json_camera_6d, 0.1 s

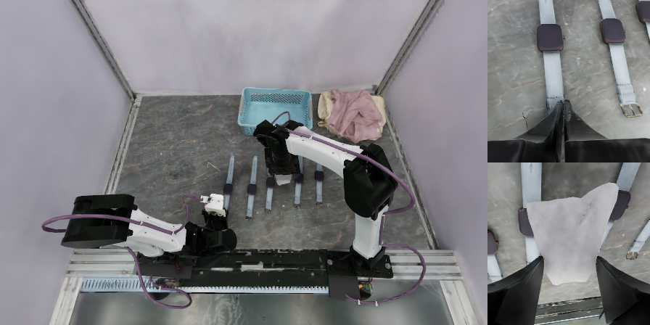R 142 49 880, 17 33 93, 98 -10 -14, 59. L -65 175 877, 26 -57 78, 96 10 -24, 3. Camera 869, -3 -50 -87
{"right": {"position": [0.142, 0.049, 0.880], "rotation": [-0.045, -0.937, 0.345, 0.984, -0.101, -0.144], "gripper": 0.059}, "left": {"position": [-0.065, 0.175, 0.877], "rotation": [-0.061, -0.812, -0.580, 0.964, 0.102, -0.245], "gripper": 0.003}}

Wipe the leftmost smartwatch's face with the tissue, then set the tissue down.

{"right": {"position": [0.097, 0.059, 0.888], "rotation": [-0.287, -0.885, 0.366, 0.956, -0.286, 0.059], "gripper": 0.053}, "left": {"position": [-0.070, 0.181, 0.882], "rotation": [-0.024, -0.823, -0.568, 0.967, 0.125, -0.222], "gripper": 0.002}}
